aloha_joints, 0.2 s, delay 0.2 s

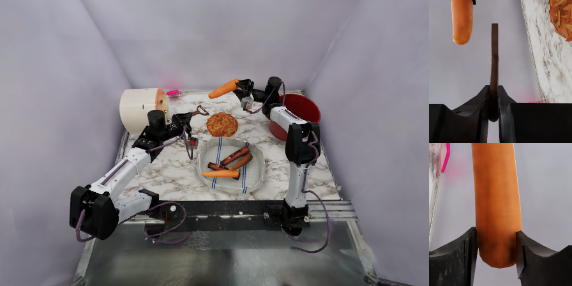R joints 13 127 98 30 -66 -81, 552 -37 257, 19 98 1, 15 -4 99, 41. L joints -15 64 42 4 30 97, 359 156 250, 66 -70 -27, -21 17 -96, 10. Camera -110 16 853, 49 3 -87, 7 -100 0
[-0.262, 1.125, 0.739, 0.074, 0.530, 1.693, 0.11, 0.222, 2.217, 1.705, 0.515, -1.158, -1.422, 0.45]

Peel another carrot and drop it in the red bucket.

[-0.327, 1.600, 0.546, 1.142, 0.473, 1.494, 0.00, 0.224, 2.237, 1.676, 0.641, -1.164, -1.304, 0.00]
